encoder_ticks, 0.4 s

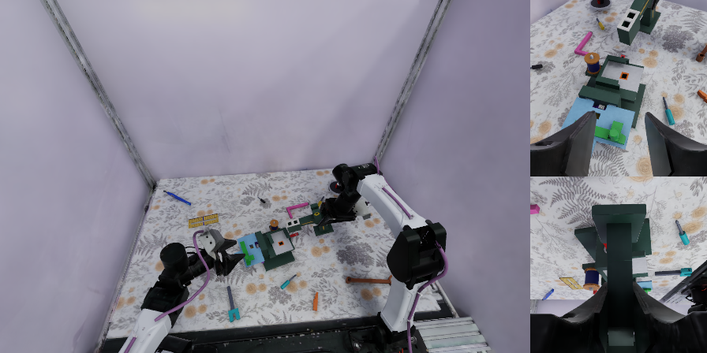R joints 8 107 102 -83 -14 96, 345 -176 173, 0 24 -97, -100 -5 -1, 20. L joints -16 47 29 8 43 6, 244 121 223, 51 -85 -12, -86 -52 0, 47. Camera -95 53 879, 70 -5 -72, -9 -100 -2
2143,3271,3207,1107,1889,3141,20,1862,2585,2381,2144,2536,2117,47

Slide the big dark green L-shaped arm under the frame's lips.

2317,3259,3177,1177,1720,3212,0,1858,2582,2370,2139,2531,2120,48
